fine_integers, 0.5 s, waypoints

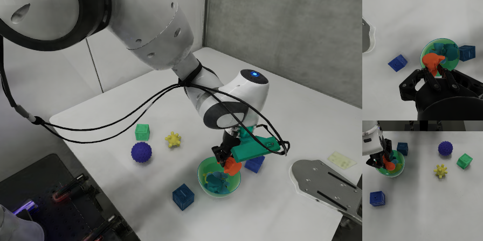R 599 -209 119, -3 3 -100, -89 45 4, 37. Camera 177 -398 722, 52 51 -68, 70 -72 0
59882,-20855,11884,16373,-26690,-560,3704

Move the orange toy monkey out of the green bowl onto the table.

59724,-21042,15338,16306,-26661,-269,29
